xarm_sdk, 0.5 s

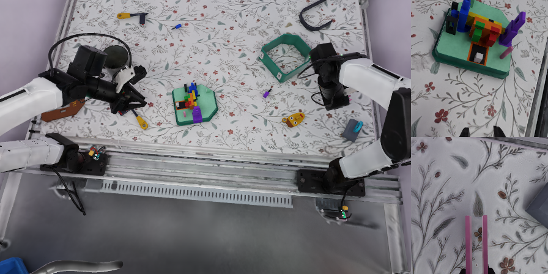R 264 -413 56, 13 -49 -86, -97 -22 -2, 15. L 188 198 100, 11 -73 -68, -87 -40 28, 18. Camera -154 -21 854, 31 2 -95, 8 -100 1
right.set_servo_cartesian([263.6, -412.9, 55.6, -178.6, -30.5, -77.8])
right.set_gripper_position(136)
left.set_servo_cartesian([188.0, 197.7, 100.1, 157.2, -42.7, -49.3])
left.set_gripper_position(166)

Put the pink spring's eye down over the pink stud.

right.set_servo_cartesian([298.6, -344.5, 86.9, -180.0, -29.3, -61.1])
right.set_gripper_position(0)
left.set_servo_cartesian([187.9, 197.6, 100.2, 157.2, -42.7, -49.3])
left.set_gripper_position(162)
